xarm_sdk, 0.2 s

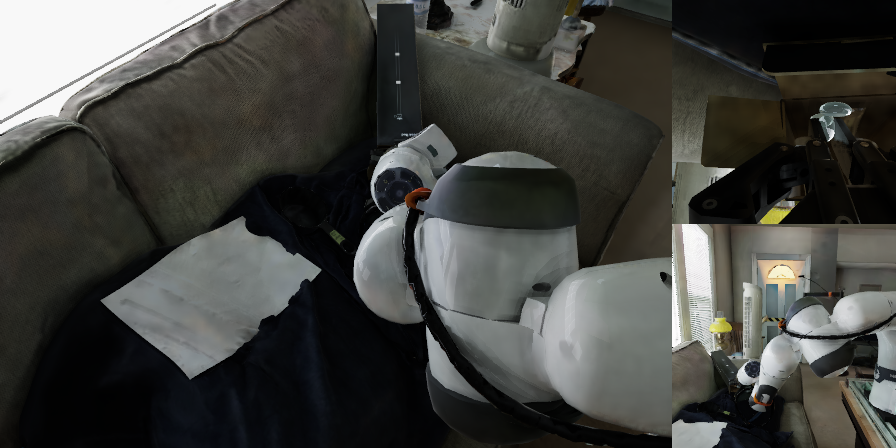R 670 -277 131, 46 -71 -53, 84 55 -1, 14. Camera 213 398 818, 46 -48 -74, -72 -69 0
arm.set_servo_cartesian([670.0, -276.6, 130.7, -178.8, 58.3, 124.3])
arm.set_gripper_position(134)

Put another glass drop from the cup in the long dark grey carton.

arm.set_servo_cartesian([668.7, -271.5, 126.7, -178.5, 58.0, 125.1])
arm.set_gripper_position(4)
